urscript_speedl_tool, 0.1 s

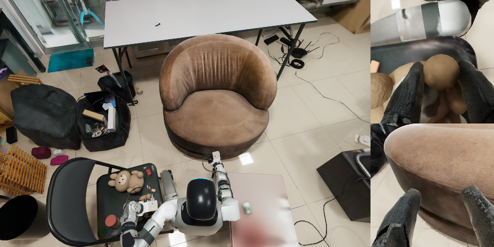R 158 1209 590, -35 22 91, 94 9 33, 41. L -182 1112 206, 46 88 12, 15 6 -99, 28. Camera 1637, -1 82 57, 100 1 0

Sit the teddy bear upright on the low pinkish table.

speedl(in_tool([0.017, -0.022, -0.072, 0.20, 0.10, -0.46]), a=5) # right
rq_move(120) # right
speedl(in_tool([0.081, -0.036, -0.018, 0.21, 0.39, -0.28]), a=5) # left
rq_move(255) # left
